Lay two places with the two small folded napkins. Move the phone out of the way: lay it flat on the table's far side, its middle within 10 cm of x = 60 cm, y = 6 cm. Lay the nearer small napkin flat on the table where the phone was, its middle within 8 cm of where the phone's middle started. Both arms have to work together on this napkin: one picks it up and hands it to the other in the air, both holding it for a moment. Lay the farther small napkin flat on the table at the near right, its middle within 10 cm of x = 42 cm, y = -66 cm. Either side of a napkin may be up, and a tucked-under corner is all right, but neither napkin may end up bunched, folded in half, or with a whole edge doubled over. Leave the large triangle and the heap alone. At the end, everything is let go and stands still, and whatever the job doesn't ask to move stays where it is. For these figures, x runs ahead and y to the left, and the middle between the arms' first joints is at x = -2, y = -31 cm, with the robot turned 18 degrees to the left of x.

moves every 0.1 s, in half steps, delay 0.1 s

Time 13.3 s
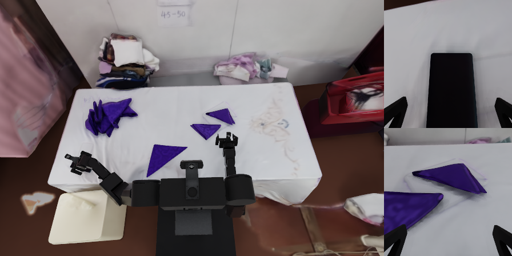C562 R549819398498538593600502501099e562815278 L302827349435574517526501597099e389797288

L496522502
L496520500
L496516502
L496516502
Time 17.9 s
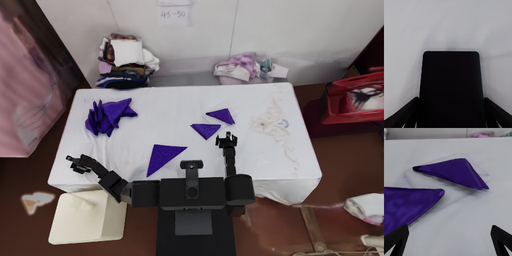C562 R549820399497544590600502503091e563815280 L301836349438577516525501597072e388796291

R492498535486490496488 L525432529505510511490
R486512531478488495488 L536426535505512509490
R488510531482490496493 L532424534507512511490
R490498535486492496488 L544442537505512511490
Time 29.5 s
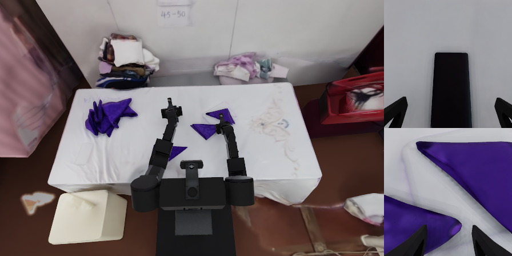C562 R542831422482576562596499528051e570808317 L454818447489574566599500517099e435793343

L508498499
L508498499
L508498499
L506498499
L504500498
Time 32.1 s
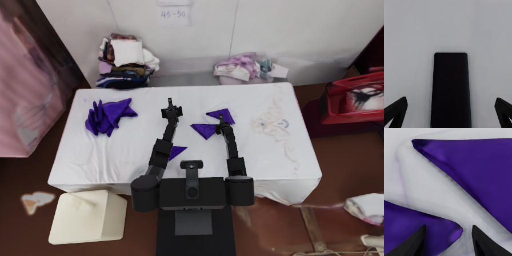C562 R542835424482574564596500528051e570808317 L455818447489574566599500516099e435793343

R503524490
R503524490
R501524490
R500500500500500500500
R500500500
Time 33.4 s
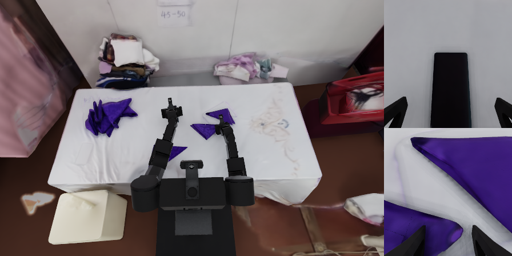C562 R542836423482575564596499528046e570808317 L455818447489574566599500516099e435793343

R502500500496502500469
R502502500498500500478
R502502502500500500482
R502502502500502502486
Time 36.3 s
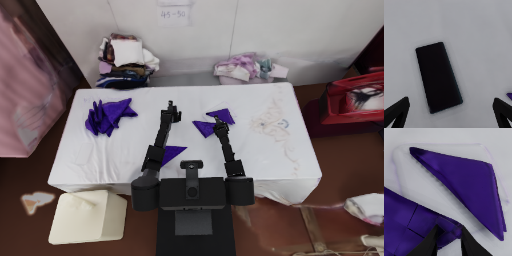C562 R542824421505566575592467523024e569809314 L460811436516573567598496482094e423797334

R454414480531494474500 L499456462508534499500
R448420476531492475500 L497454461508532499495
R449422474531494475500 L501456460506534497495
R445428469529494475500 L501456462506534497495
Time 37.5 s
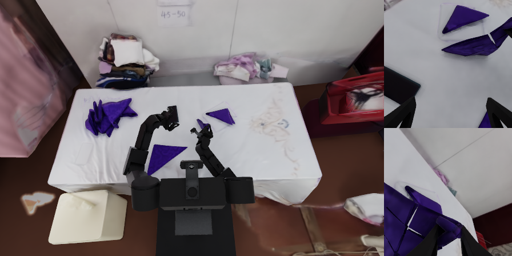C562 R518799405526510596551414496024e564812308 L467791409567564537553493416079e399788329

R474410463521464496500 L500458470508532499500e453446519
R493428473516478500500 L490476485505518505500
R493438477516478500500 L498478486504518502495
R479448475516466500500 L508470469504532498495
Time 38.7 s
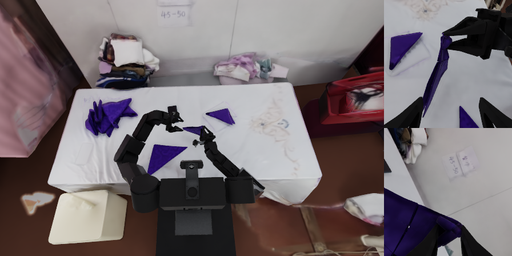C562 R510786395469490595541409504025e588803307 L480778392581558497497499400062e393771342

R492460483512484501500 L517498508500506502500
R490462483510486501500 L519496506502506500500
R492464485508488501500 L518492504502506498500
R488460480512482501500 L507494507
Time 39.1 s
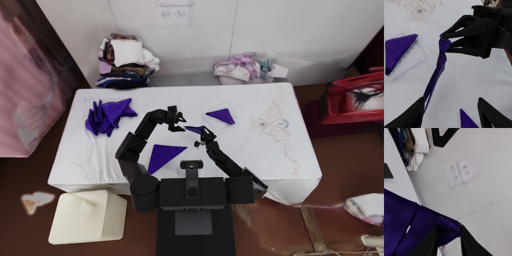C562 R509784394462488592539408504025e592800308 L484778392580559493492499400060e395769345

R485458476514476500500 L501494508
R488460478512476499500 L499494508
R492460481512480499500 L499494508e495484505
R492464485510488501500 L499494508e495484505
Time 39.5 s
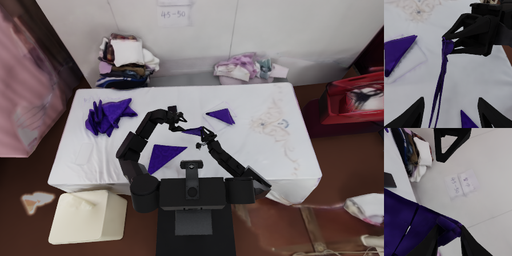C562 R508783393451485586536407505024e596798309 L485778392581559492491499400060e396769345

R492468485506494503500 L495494507
R490470485505494505500 L493496507
R490468485505494505500 L495498505
R490470485505494505500 L496498504
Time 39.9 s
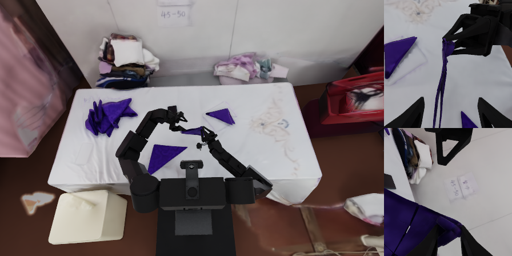C562 R508782392449485585536407505024e597797309 L485778392581559492491500400060e396768346

R493476489506496503500
R498488496
R500494498
R500496498
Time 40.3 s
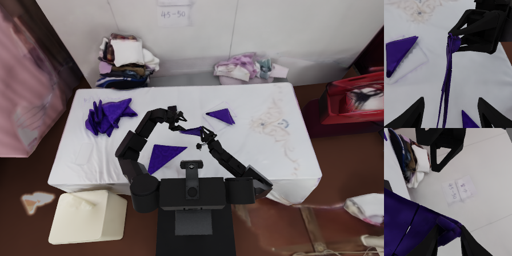C562 R507779391448482583537407504024e597796310 L484777393581559493491500400060e395767346

hold
hold
hold
hold
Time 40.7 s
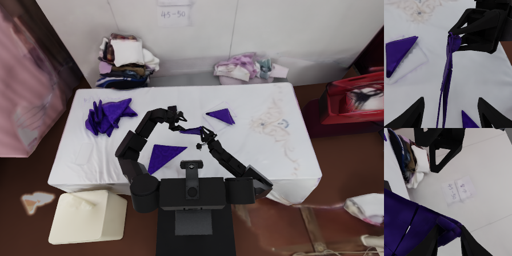C562 R507779391447482583537407503024e598796310 L484777393581559493491500400060e395767346

hold
hold
hold
hold
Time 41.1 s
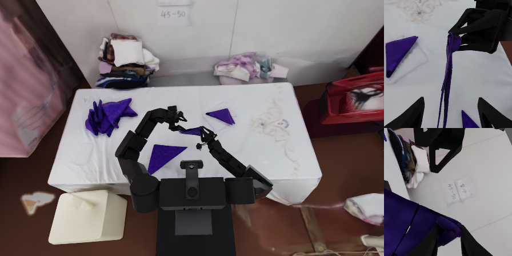C562 R507779391447482583537407503024e598796310 L484777393580559493491500400060e395767346

hold
hold
hold
hold
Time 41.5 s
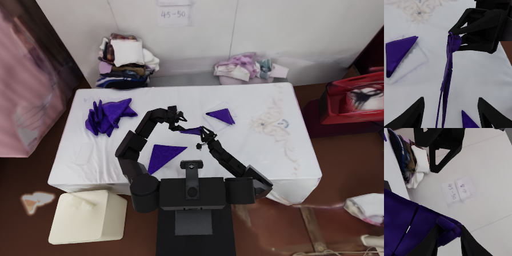C562 R507779391447482583537407503024e598796310 L484777393580559493491500400060e395767346

hold
L529512497
L555524496
L560520489
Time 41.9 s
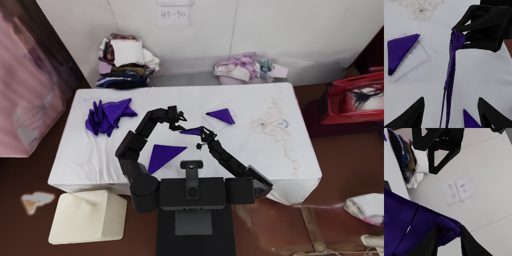C562 R507779391447482583537407503024e598796310 L486779394580560495493501400060e396768346

L558526487496502496490
L545530493498500500490
L544526489496502498495
L537516492
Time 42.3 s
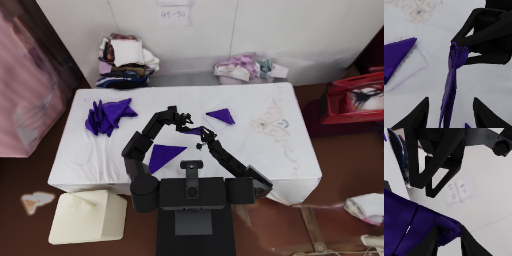C562 R507779391447482583537407503024e598796310 L496783393580560494491501400050e403772348

L525520495496500500491
L521524496496498500491
L523522495496500498495
L523522493
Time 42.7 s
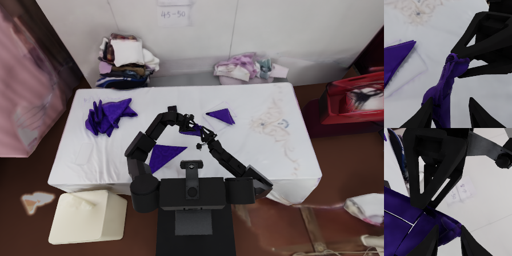C562 R507779391448482583537407503024e598796310 L499784393580560494492502400040e406774349

L523522495
L523522491
L523524489
L519522490
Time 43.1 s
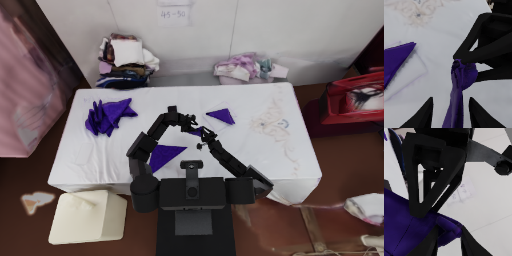C562 R508779391447482583537407503024e598796310 L502786392580559494492502400040e408775349

L513516495
L509512495
L508512497
L507512495
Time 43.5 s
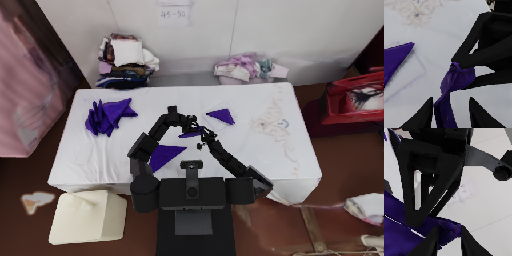C562 R507779391447482583537407503024e598796310 L503787392580559494492501400040e409776349

L507510495
L507510495
L506508497
L504504498
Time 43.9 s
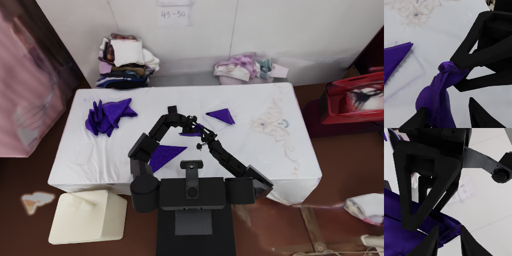C562 R507779391447482583537407503024e598796310 L504788392581559493491500400040e410777349

hold
hold
hold
hold
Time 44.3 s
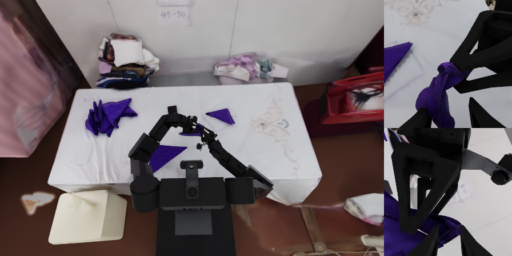C562 R507779391447482583537407503024e598796310 L504788392581559493491500400040e410777349

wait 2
L500500500500500500480
L500500500500500500480
L500500500500500500490
hold
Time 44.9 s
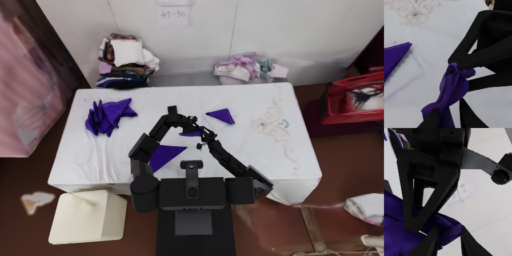C562 R507779391447482583537407503024e598796310 L504788391581559493491500400019e410777349

hold
hold
L500498502500500500481
L500500502500500500481
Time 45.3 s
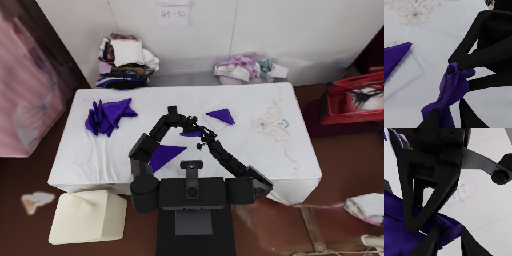C562 R507779391447482583537407503025e598796310 L504788391581559493491500400016e410777349

L500498502500498500488
L500498500500500500492
L500498498502502500492
L500498500500500500492
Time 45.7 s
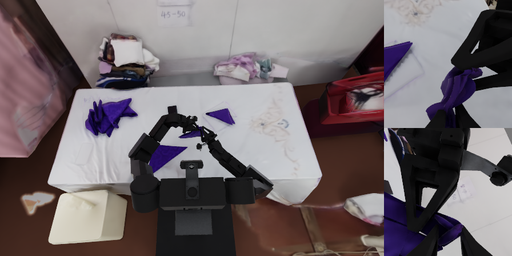C562 R507779391447482583537407503024e598796310 L504789392581559493492500400009e410778349

hold
hold
hold
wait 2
R500500500500500500514
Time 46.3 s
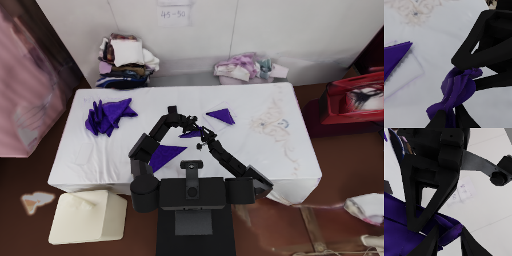C562 R507779391447482583537407503024e598796310 L504789392581559493492500400009e410778349

R500500500500500500508
hold
hold
hold
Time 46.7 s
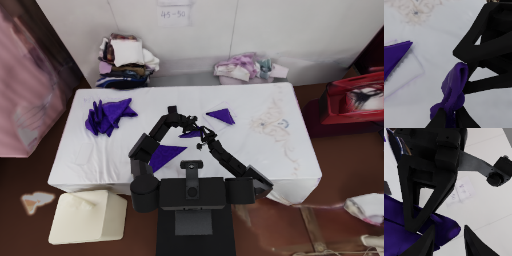C562 R507778391447481583538407503033e598796310 L504789392580559493492499400008e410778349

hold
R500502500498500500513
R500502500498500500513
R502500502500500500508
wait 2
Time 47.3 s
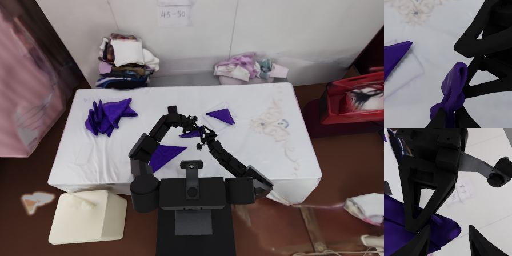C562 R507778390447482583537407503043e598796309 L504789392580559493492499400008e410778349

hold
R521506478
R539510456
R540516452
R542514465498504502500 L471500509502486500493
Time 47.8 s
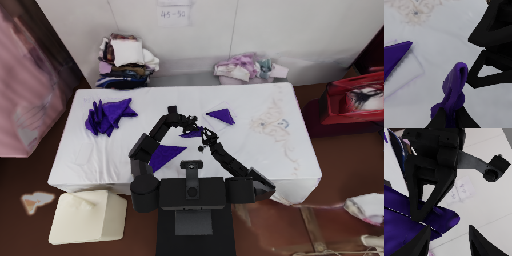C562 R511780386447482583538407504043e601795306 L504789392580559493492499400008e409778348

R545508475497508508500 L442500517502472500493
R535512478496506504500 L438500511502476500493
R531518496491512509505 L438500511502476500493
R531512514490518519505 L442492515502472498493
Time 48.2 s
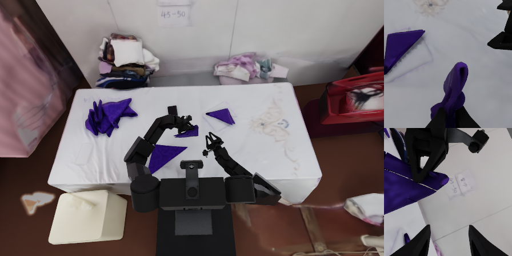C562 R518783382452483586541409505044e605793298 L495790395580560505508499400008e403780342

R521514513492516515500 L449494508502478498493
R518524518488516515500 L440498511502476500493
R529534528486520518500 L438494517504472498493
R525528523488518513500 L446494510504478498493
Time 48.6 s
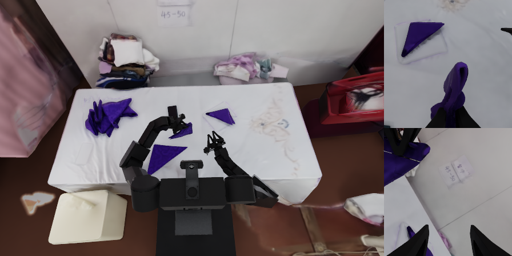C562 R522784385464483592553416505047e602797295 L485790399578560520526499404008e397782335

R523534523486518514500 L440496511502476500493
R529532526486522518500 L438494513502470498493
R524530521488518513500 L447494508502478500493
R522530521488516515500 L443498505502478500493
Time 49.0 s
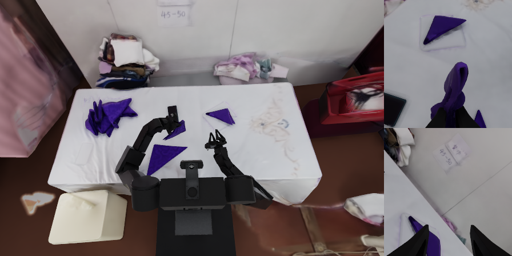C562 R527788389477487597564423505047e596801294 L473790402573559535544499410008e391783328

R531534526486522518500 L436492511504470500493
R524530521488518515500 L443496503502476500493
R520532520488516515500 L443496501502478500493
R531534526484522518500 L435492506502470498493
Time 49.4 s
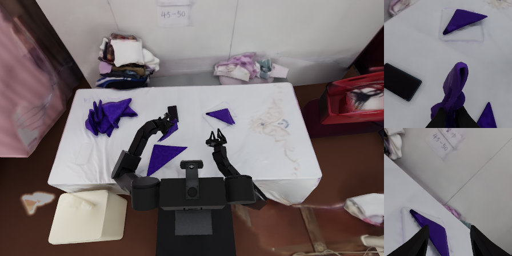C562 R531792393490493599573432502047e590805293 L462791404565560547559499420008e387784321

R525530523488518515500 L444494499502478500493
R520524520490516513500 L442496497502478502493
R531530526486520516500 L435492502504472500493
R525522525490518515500 L442494497504476500493
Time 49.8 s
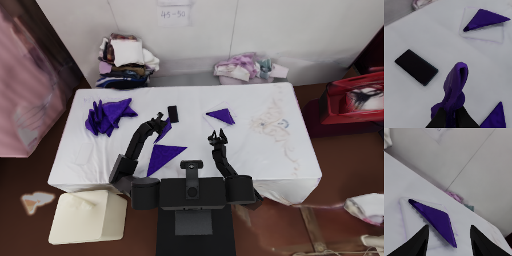C562 R535798397503502600581441499047e585808293 L450791406555559559574499432008e384785314

R523518527490518515500 L440496495502476502493e492510463
R529526528488520519500 L434490496502472500493
R523520525490518513500 L446492496502476498493
R523522525488518513500 L443494491502478500493
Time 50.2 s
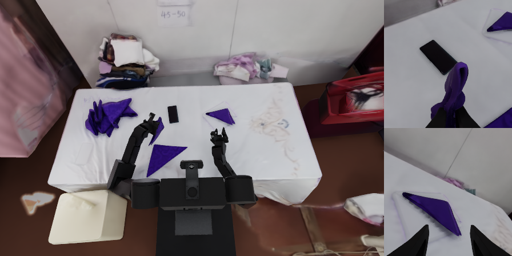C562 R540802402514511598587451493047e578810295 L437791406543559568585499448008e382787307

R529524528488520519500 L433492490502472500493
R525520525490518515500 L437494490502476502493
R525522525490518515500 L443492489502478502493
R529528528488520519500 L433492490502472502493
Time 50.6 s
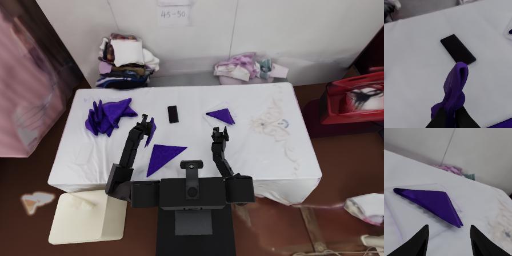C562 R544806406524521595591460486047e573812298 L425791405530559575593499464008e381787301

R525522525490518515500 L441492489502476500493
R523520525490518515500 L441494489502476500493
R527528525486520518500 L431492490504472502493
R523524525488518515500 L441492489502476502493
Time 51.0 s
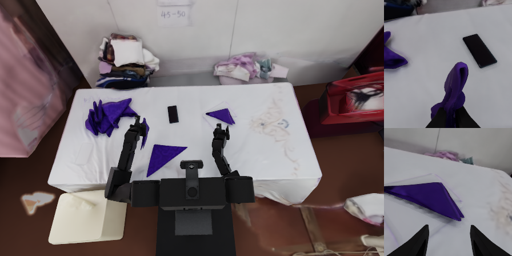C562 R548810410532532589593470477047e567813301 L413791404515559579598499482008e380788296

R523522525490518515500 L441492489500476500493
R527530523486520516500 L431490490502472500493
R523526523488518515500 L441494489502476502493
R523522525490518515500 L441498487502476502493
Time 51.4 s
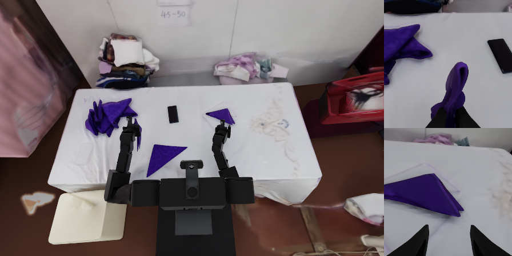C562 R553814414538543582592479468047e562813307 L400791402500559581600499501008e380789293

R525530523486520518500 L431496488502470500493
R521524523488516517500 L439496489500474500493
R524522521488518515500 L441500489500476500493
R530528520486520518500 L429502488500472500493
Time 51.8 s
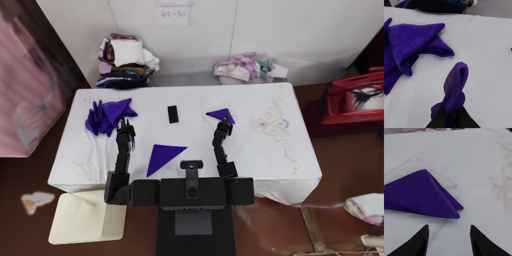C562 R557818418542553573590487458047e558811313 L389789400485558580598500518008e380789291

R524526521488516515500 L433506488498474498493
R526522517488518513500 L433510486498474498493e509510495
R526528515486520516500 L425506485500472500493e508510497
R522526517488518517500e503482539 L427510485498472498493
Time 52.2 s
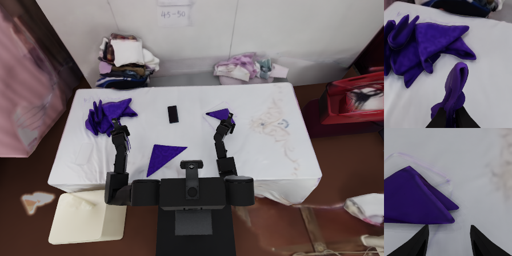C562 R562822422544564563585493448047e556809320 L376789398471558576594500535008e381790290

R524524517488516517500e507480539 L427512483498472498493
R530526516486516514500 L423508483500470498493
R537524514486518514500 L427506483500472498493
R527514509491512507500 L429504486500474498493
